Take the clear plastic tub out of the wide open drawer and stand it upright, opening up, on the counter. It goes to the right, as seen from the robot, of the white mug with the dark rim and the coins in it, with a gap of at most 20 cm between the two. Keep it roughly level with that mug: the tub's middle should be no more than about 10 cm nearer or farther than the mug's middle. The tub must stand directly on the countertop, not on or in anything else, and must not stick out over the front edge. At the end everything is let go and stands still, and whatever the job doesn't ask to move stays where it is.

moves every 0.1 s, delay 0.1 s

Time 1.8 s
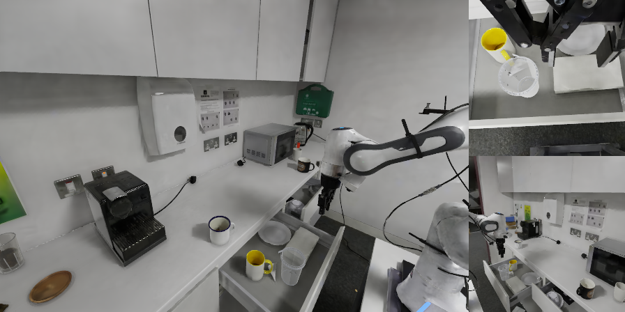C521 R594625410497600491431492428051e688522347

R467534493500499503500
R475527494
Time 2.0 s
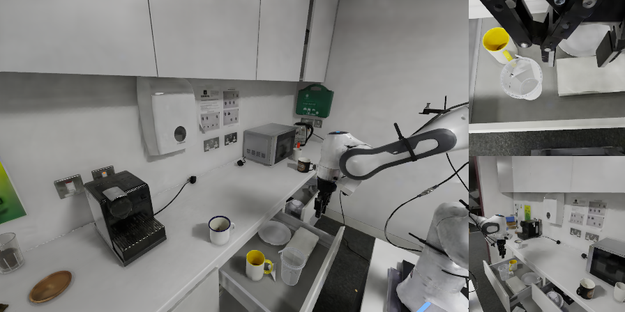C521 R591629409496600492432491427051e684521349

R475530494
R474532494500500502500
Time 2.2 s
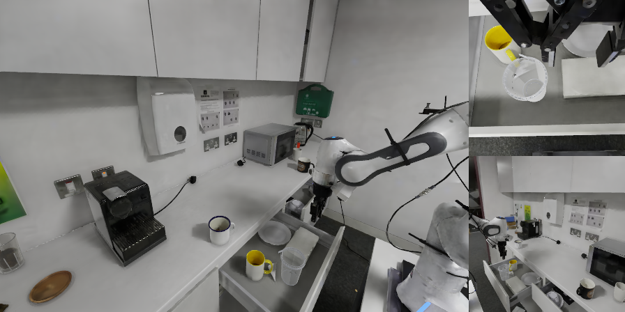C521 R587635408496600492433491426051e680521352

R470536493
R476528494
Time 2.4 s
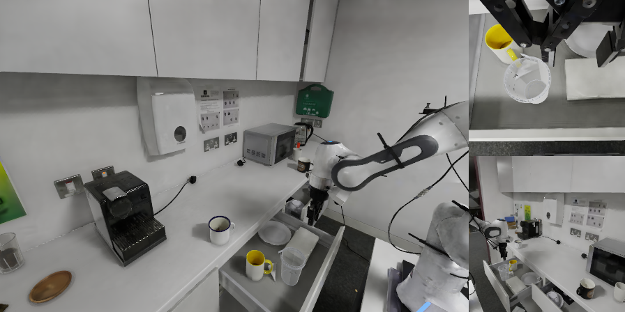C521 R584638408495600492434491426051e677520354

R478531494500500502500
R479530496
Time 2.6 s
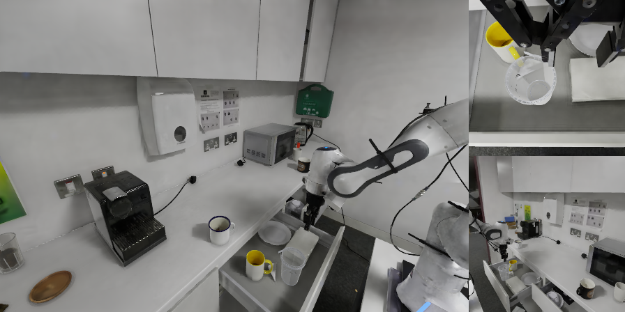C521 R581643407495600492434491425051e672520357

R480530496
R482528496
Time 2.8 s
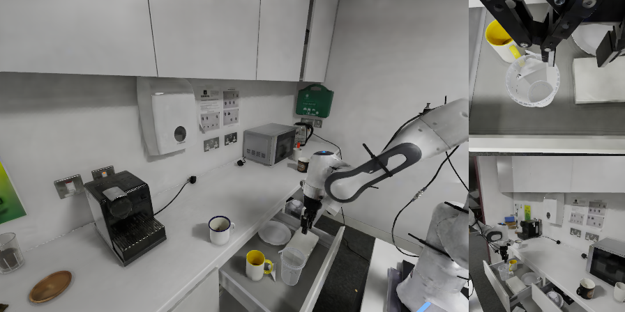C521 R579648407495600493435491425051e669520359

R485520497
R487516498
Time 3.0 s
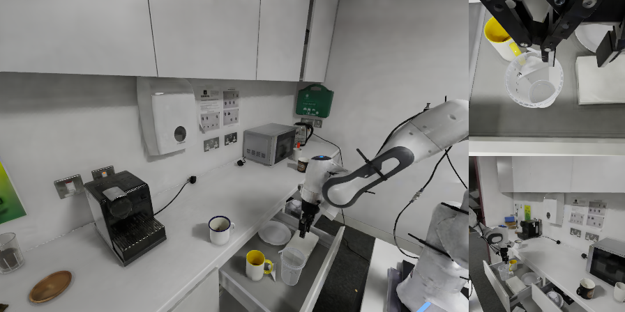C521 R578652406495600493435491424051e665521362

R488513498
R489512498
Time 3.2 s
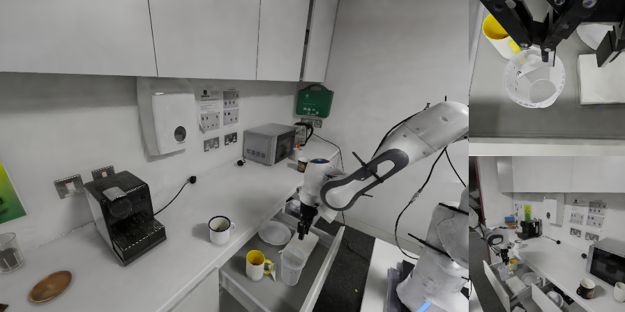C521 R577655406495600493435491424051e663521363

R490511498
R491510498
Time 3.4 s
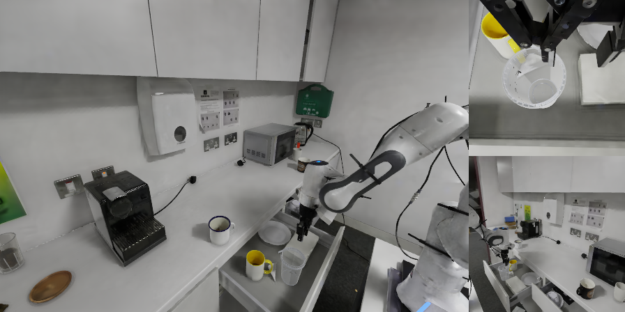C521 R576657406495600493435491424051e661521364

R491509498
R491509497
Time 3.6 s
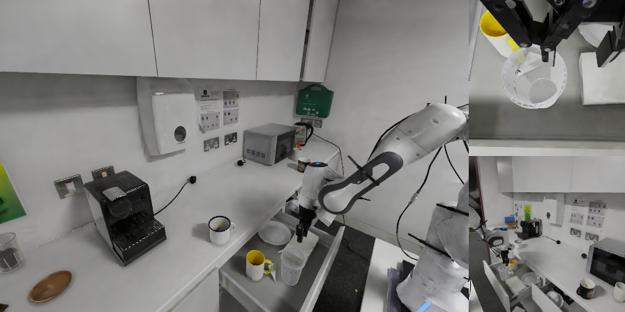C521 R576659406495600493435491424051e660521365

R491508497
R492506497
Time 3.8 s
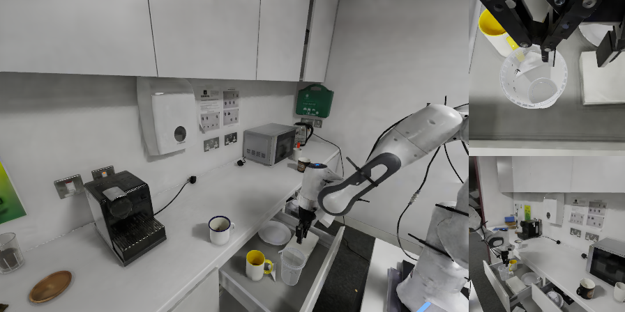C521 R576660406495600493435491424051e659522366

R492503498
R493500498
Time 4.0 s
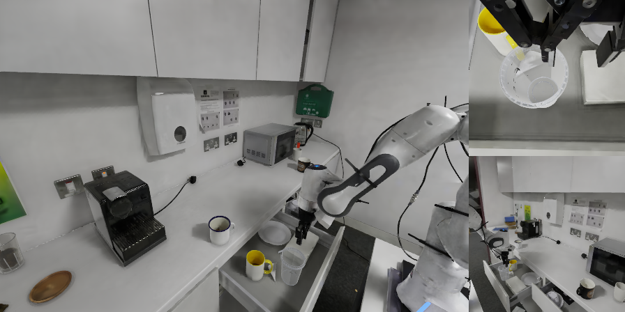C521 R576661406495600492435491424051e658522366

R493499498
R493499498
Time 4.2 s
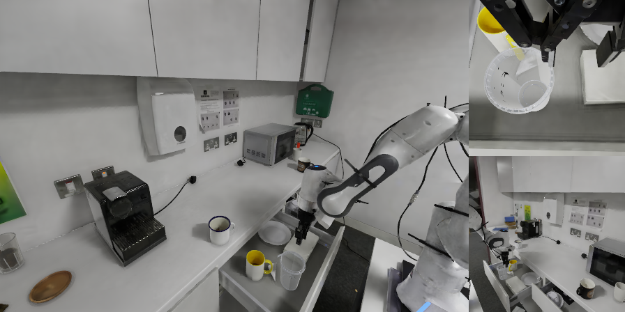C521 R575661406495600492435491424051e658522366

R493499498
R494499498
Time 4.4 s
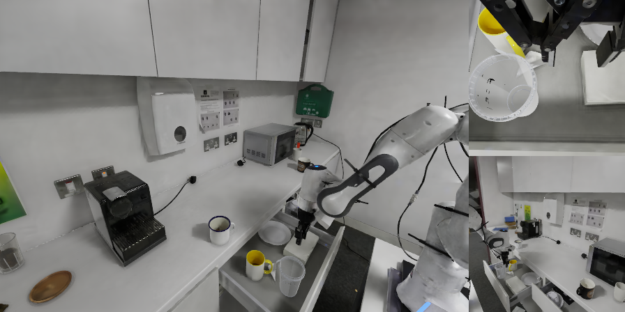C521 R575661406494600492435490425051e658522366

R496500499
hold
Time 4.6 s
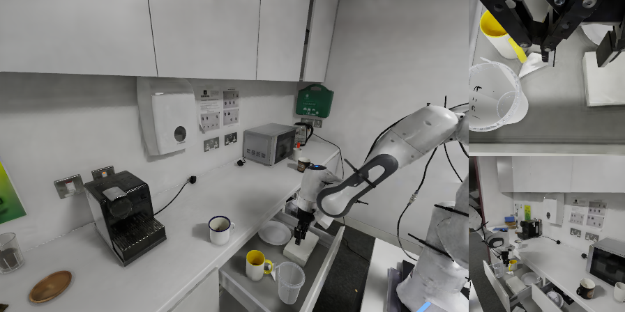C521 R574661406494599492434490425051e657522366

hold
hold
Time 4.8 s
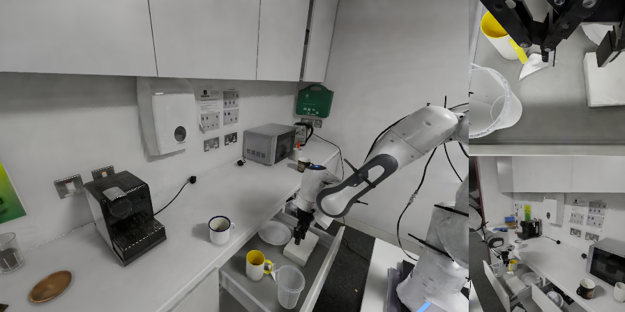C521 R574661406493599492434490426051e657522366

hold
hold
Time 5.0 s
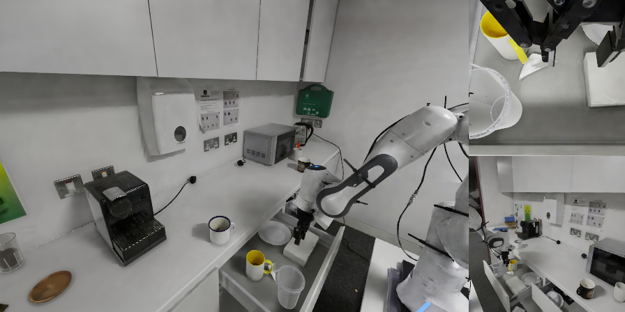C521 R574661406493599492434490426051e657522366

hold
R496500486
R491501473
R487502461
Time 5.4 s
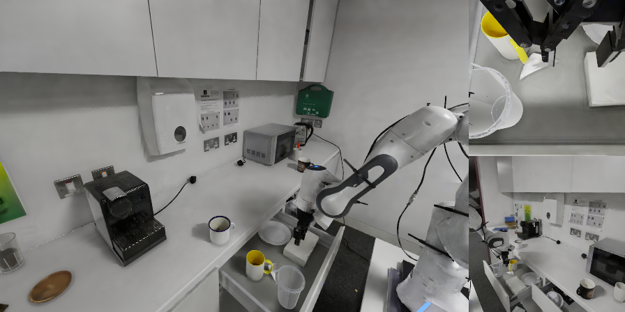C521 R573661404493599492434490426051e657522366

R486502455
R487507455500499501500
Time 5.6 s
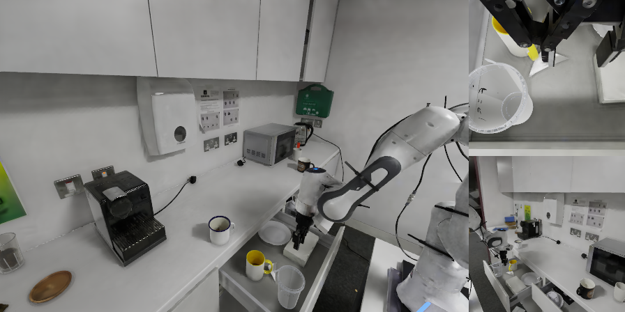C521 R570661398493599492434490426051e656522365

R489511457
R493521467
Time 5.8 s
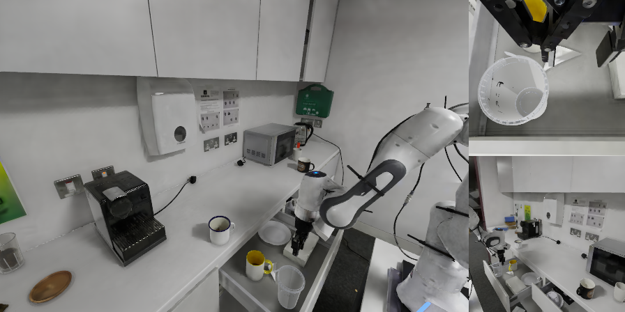C521 R566662389493599492435489425051e655522364

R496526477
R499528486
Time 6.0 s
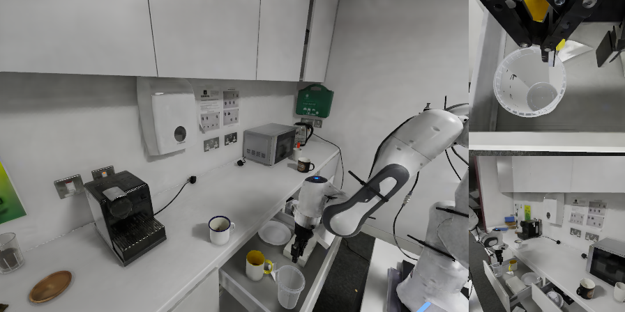C521 R565665384492599492435489425051e653523364

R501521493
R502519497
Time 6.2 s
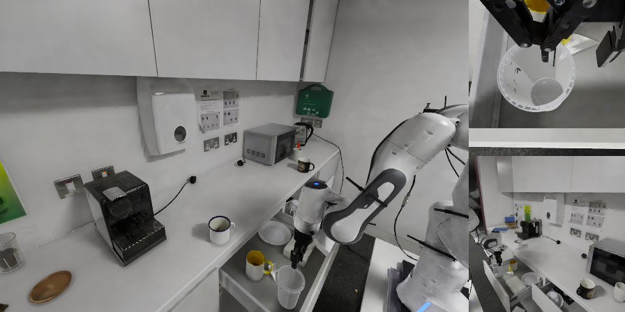C521 R564668383492599492435489425051e650524365

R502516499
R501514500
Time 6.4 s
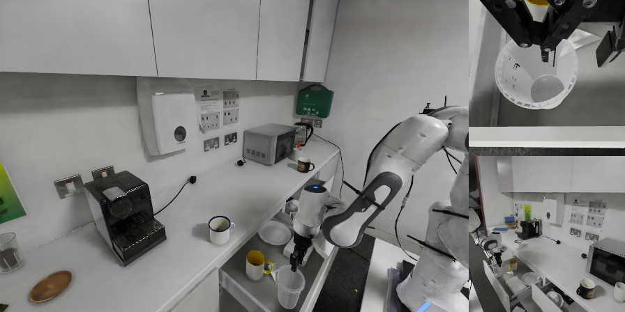C521 R564671382492599491434488425051e648525366

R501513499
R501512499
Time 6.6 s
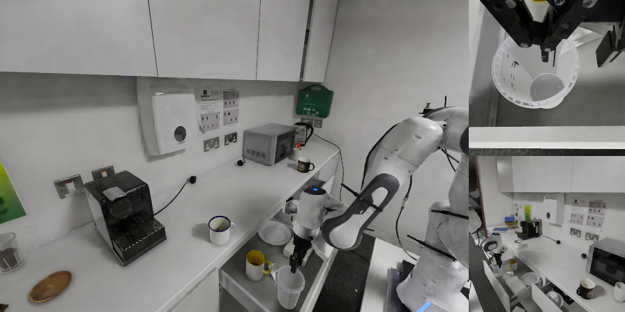C521 R564673382492599491434488426051e646525367

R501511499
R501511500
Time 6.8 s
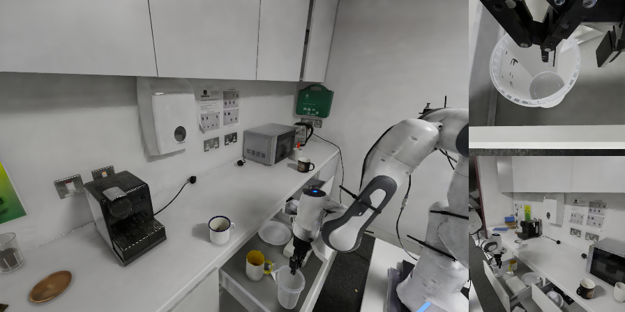C521 R564674382492599491434488426051e645526368

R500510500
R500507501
